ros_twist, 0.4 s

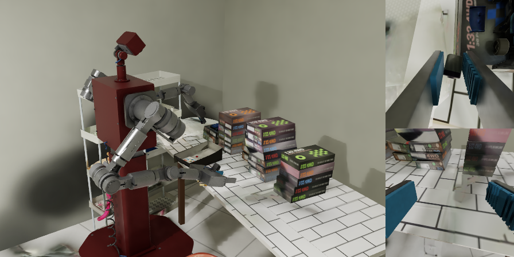R 288 -385 135, 94 1 -35, 1 -100 1, 74. L 686 303 128, 57 7 -82, -7 -99 -13, 20. Camera -668 -1443 879, 55 76 -34, 81 -59 0

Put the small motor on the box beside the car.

right_twist: {linear: {x: 0.000, y: 0.000, z: 0.000}, angular: {x: 0.00, y: 0.00, z: 0.00}}
right_gripper: {position: 0.074}
left_twist: {linear: {x: 0.034, y: -0.064, z: 0.032}, angular: {x: -0.25, y: -0.01, z: -0.10}}
left_gripper: {position: 0.017}
